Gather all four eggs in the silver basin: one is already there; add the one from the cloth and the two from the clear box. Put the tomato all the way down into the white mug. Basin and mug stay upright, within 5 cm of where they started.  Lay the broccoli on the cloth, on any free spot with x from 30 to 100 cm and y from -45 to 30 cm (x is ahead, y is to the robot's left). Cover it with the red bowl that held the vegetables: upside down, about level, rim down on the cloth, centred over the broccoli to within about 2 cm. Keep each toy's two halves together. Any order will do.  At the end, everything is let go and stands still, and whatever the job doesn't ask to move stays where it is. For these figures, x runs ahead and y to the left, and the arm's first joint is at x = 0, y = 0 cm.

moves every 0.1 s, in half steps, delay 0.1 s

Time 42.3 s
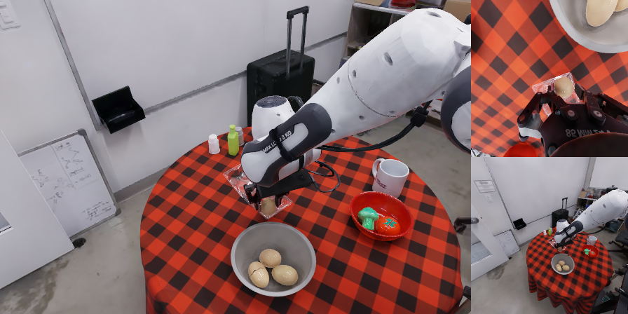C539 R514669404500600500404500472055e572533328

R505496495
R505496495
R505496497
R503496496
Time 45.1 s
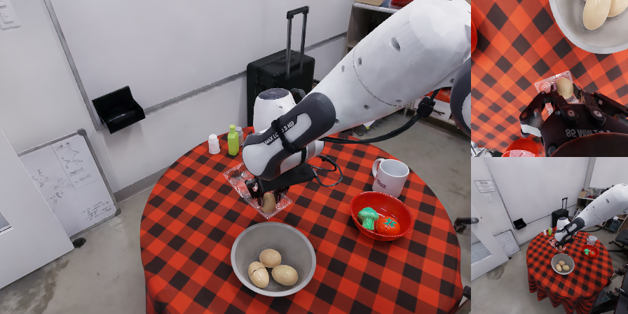C539 R514662404499600500404499472044e573527327

R508384410
R509426384
R509462372
R510484380
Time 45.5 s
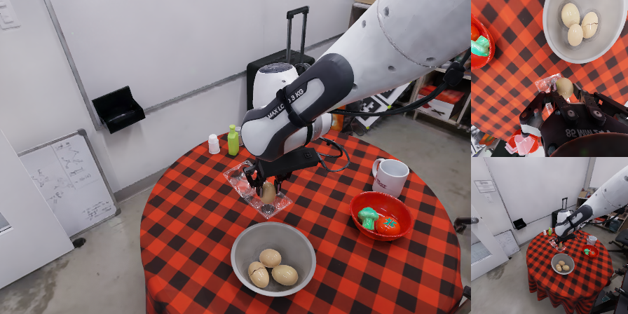C539 R513647395498600498405498470044e574513320

R510496392505504497490
R511496398505504497490
R508492404504504499490
R505488405504504499490
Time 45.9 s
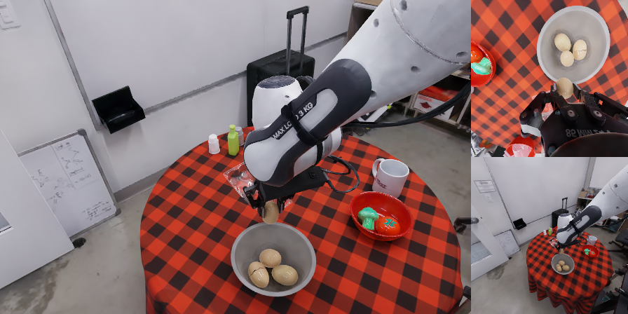C539 R513647378500600498405500470044e574505313

R503486405504504501490
R501486405504504501490
R500488402504504501490
R498492400504504501490
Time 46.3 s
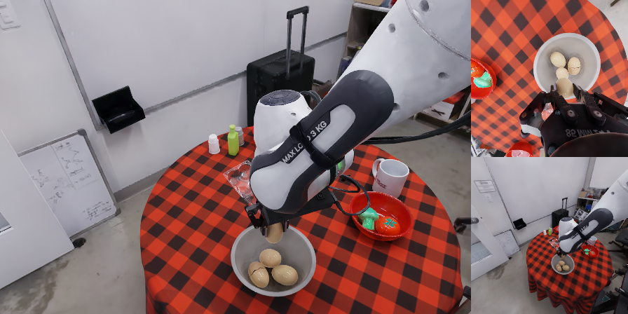C539 R514647364501600498405500470044e574500306

R496494402504504501490
R496516422504504503490
R494530444504504503490
R494540464504504503490
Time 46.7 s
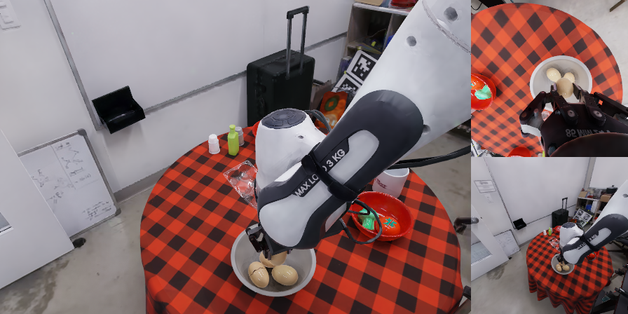C539 R515648350502600499405501469044e574497300

R491542480502506502490
R486540489502506502490
R480540496504506503490
R480536500504504503490
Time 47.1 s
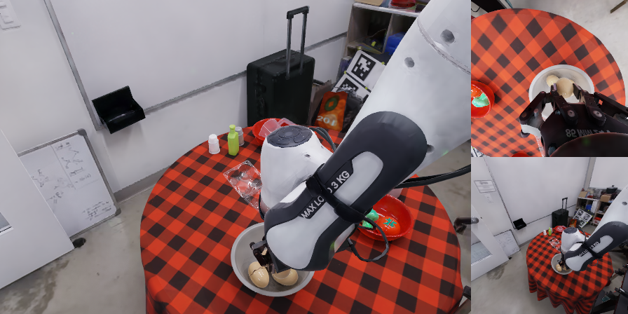C539 R517653345502600499405501470044e573499300

R477534504503504505490
R477532504
R475532505
R475532505
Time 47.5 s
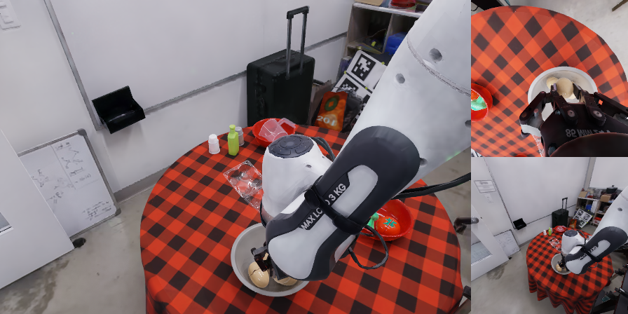C539 R517656345502600500405502470044e571501300

R474530507
R472524507
R472518509
R470514509
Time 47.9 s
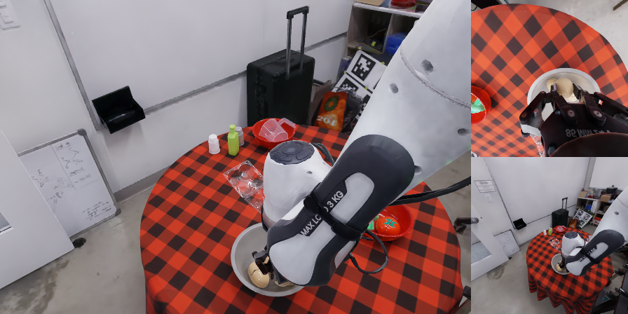C539 R518659345502600500405502470044e570502300

R470512509
R470512507
R477512506
R485512505
